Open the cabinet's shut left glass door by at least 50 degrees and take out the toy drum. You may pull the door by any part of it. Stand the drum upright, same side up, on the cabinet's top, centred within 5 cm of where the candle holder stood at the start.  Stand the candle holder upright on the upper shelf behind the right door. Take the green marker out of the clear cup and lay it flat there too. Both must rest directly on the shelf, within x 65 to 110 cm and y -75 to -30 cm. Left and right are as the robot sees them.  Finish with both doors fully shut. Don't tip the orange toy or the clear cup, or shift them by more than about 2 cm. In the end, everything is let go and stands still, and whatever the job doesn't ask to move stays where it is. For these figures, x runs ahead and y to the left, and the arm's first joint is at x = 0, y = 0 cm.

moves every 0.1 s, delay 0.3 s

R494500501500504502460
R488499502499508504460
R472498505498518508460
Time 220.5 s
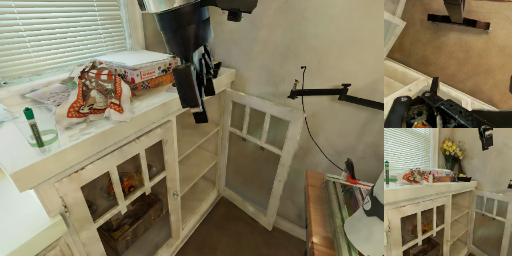C531 R506546336526596507479513403088e606465326

R459497508496527511463
R446495511495535514473
R437494513494540516482
R432493513493543517492
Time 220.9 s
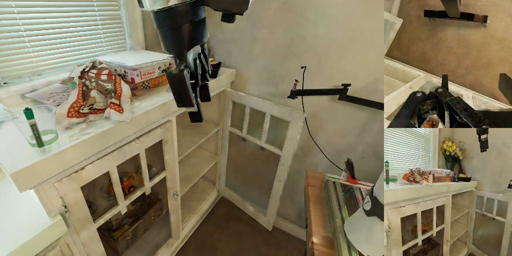C531 R501546336522598505470512405062e605465327

R431493512493544517500
R431492512493544517500
R431492512493544517500
R433492512492544517500
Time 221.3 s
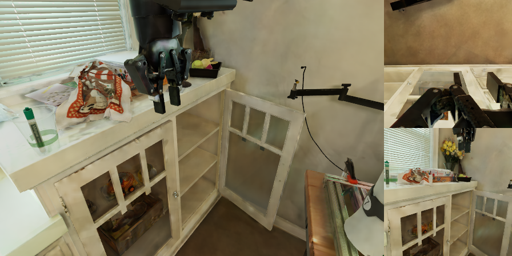C531 R484545340504600495436499423039e601466329

R435493513491544516500
R442495514487544513500
R447496515484543511500
R451497516480543508500
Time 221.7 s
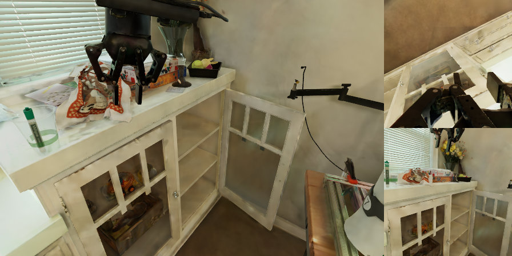C531 R464543343481598493412480458040e595467332

R454498518477542507500
R455499518476542507500
R456499518476542506500
R456500517476542506500
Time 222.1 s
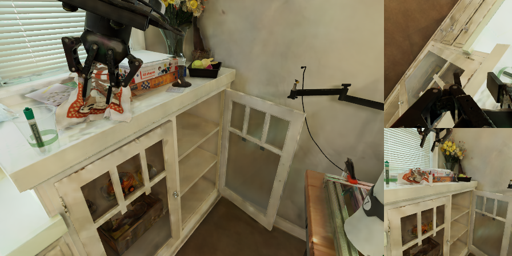C531 R448543347465593489406466508040e589469334

R456499516475542506500
R456499517475541507500
R457499517475541507500
R456499517475541507500
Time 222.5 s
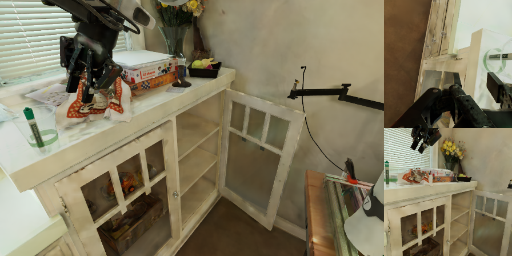C531 R437544351455588486419466548040e583472337

R456499515475542507500
R457498514476539506500
R459498513477537506500
R466497510482529505500
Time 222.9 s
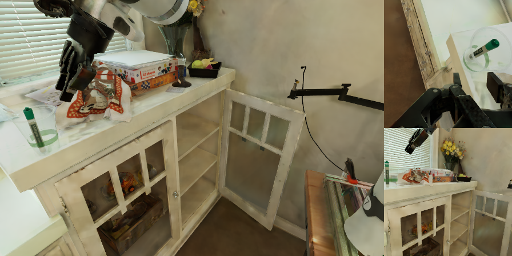C531 R426545356443581487448477583040e577475339

R473497509486523504500
R481496505491514503500
R487495504494509502500
R492495503496505501500
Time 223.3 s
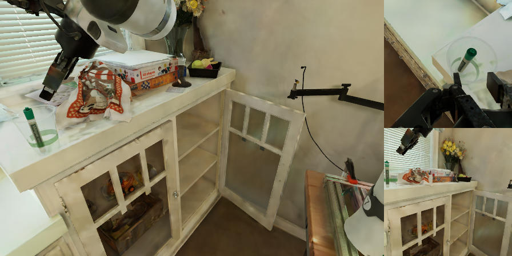C531 R416546359436576493483495598040e571478339

R494495503497503501500
R494495502498503501500
R495496502498502501500
R495497501
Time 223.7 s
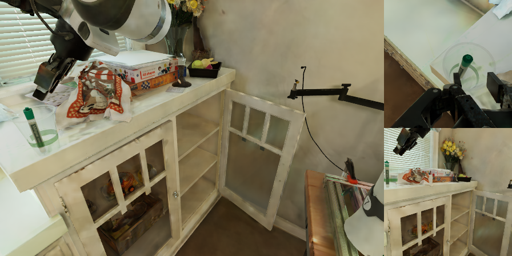C531 R414546360434575494488498599040e569480339

R496498500
R498500500
hold
hold
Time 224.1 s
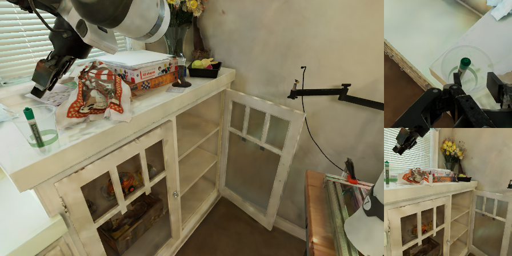C531 R413544360434575494490499599040e569480339

hold
hold
hold
R498503499
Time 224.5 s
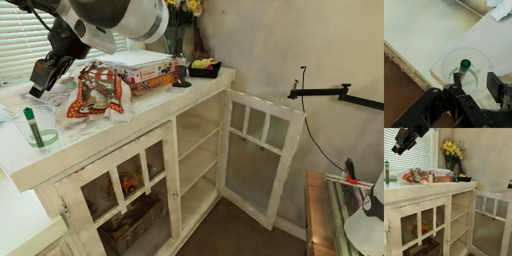C531 R412545360434574494490500600040e568480339

R495507499
R487517499
R480526499
R474532499
R469534500
R470529501
R473523502e473525496
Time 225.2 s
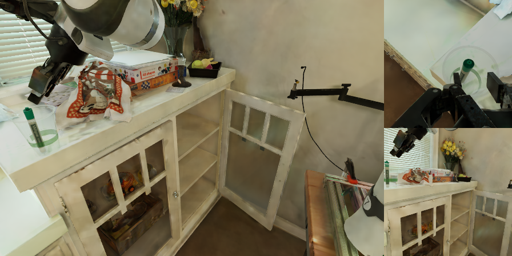C531 R410549359435575493490501599040e565483339

R479514502e480519495
R484507502
R489501501
R494499503
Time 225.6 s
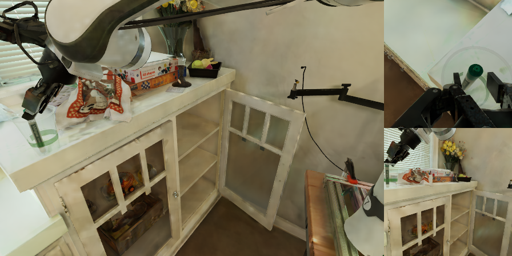C531 R403560358435576493491502600040e557489339

R496498504
R498499504
R498499503
R499500502
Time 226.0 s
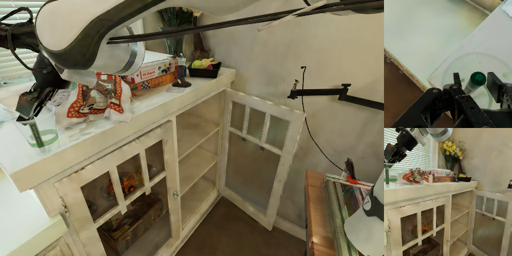C531 R400560358434575493491501600040e555492338

R499500502
hold
hold
hold
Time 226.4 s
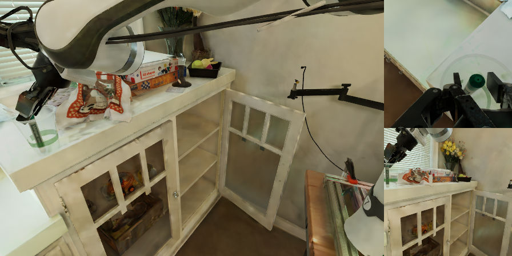C531 R400560358434575493490501600040e555492338

hold
hold
R500500500500500500460
R500500500500500500460
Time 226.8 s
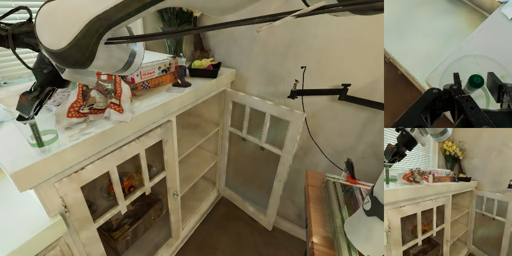C531 R400560359434575493490500599040e555492338

R500500500500500500462
R500500500500500500472
R500496500500500500481
R500492500500500500482
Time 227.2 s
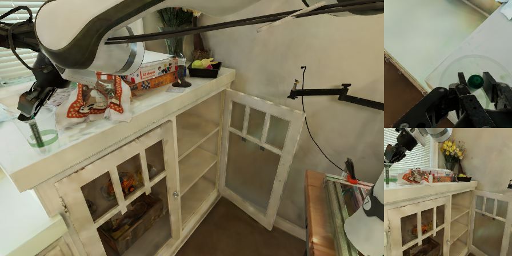C531 R400560359434575493490500599019e555492338

R501476500500500500482
R501462500
R503441499e510487489
R506426498e513485488
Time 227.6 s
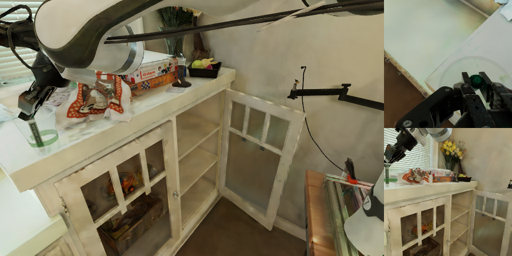C531 R399559359433574494490500599018e555492338

R511417497500500497490
R515415497499500496490
R530434506504497494490
R543454516509494492490
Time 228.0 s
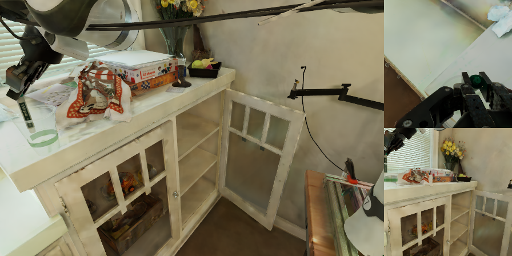C531 R398540359432573494488497599018e557489337

R563481527515489489490
R579500532520483487490
R593513536523480485490
R602518536524478484490
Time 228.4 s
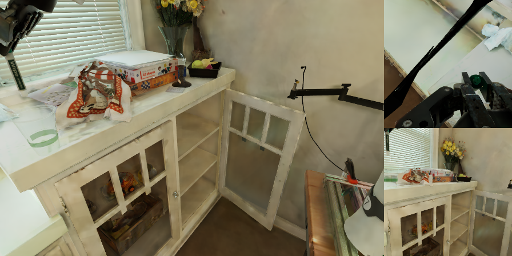C531 R404520362434575494481491598018e563484336

R607520533524477484490
R608520530524476484490
R606526530522475485490
R602532530521475485490
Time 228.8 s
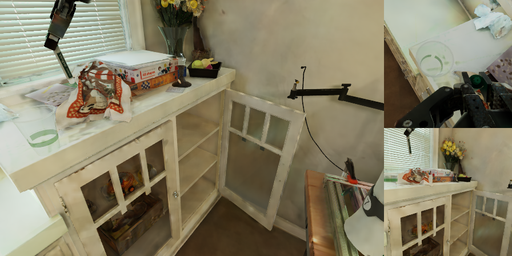C531 R422522374442581501463473589018e573477337

R596542532518474484490
R590550534516474484490
R583554536515473484490
R579556538514473484490
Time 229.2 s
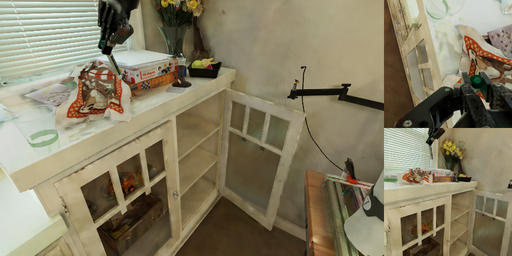C531 R446528387451587507439460568018e588470338

R576555538514473484490
R574554538514473484490
R573553538514472485490
R571553538514472485490
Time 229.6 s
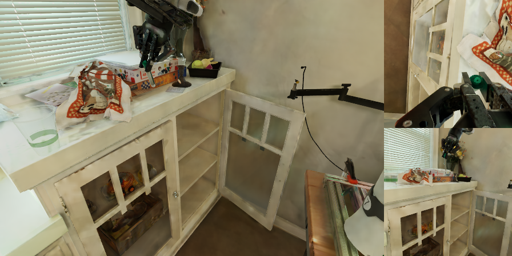C531 R469546403464593510416463540018e596468339

R566556537512473486490
R561559537511474487490
R551566538509475489490
R543572540508477490490
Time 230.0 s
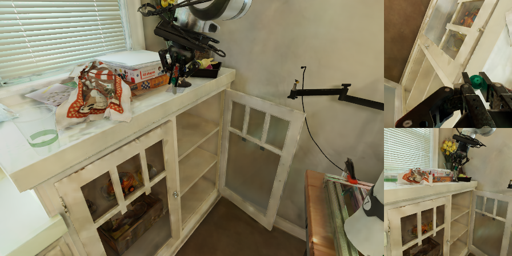C531 R487562417474595514405472511018e597468342

R536577540506478490490
R531580540504479491490
R529581541503479491490
R528581542503479492490
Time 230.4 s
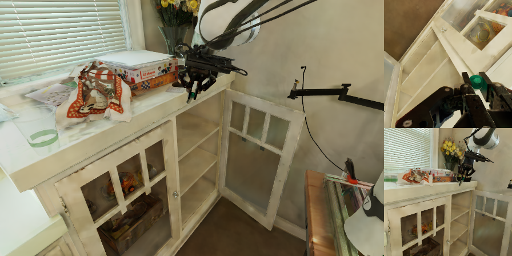C531 R499578429478596516403480488018e593470345

R523580544504479492490
R518579545504480493490
R510579545506481495490
R503580546507482497490
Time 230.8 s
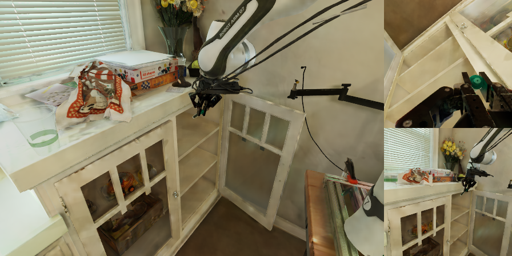C531 R509604443483597516407490465018e580478355

R495581547509483499490
R489581547510484501490
R484580546510486503490
R481578545509487504490
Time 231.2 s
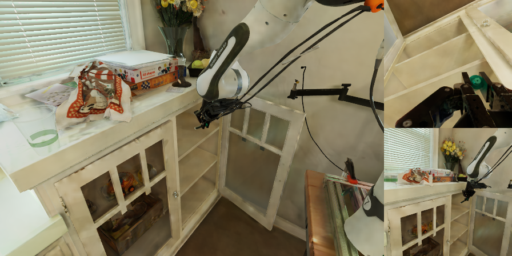C531 R513627456484596521415498448018e570492368

R478570539507489504490
R476563535505491505490
R477546528504493504490
R480533522503495504490
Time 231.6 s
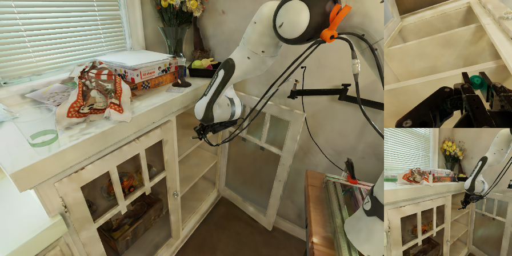C531 R510651468479594528422501437018e566511382

R485517515502496503490
R488506509501497502490
R492499505501497501490
R494497502
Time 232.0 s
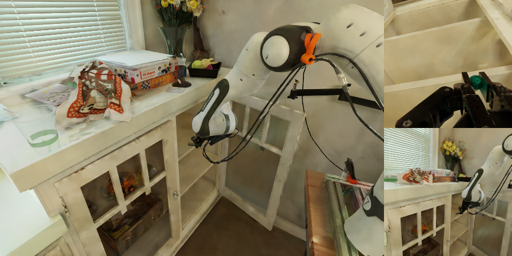C531 R506663474476593529424501435018e565525389

R496497500
R497498498
R498499498
hold
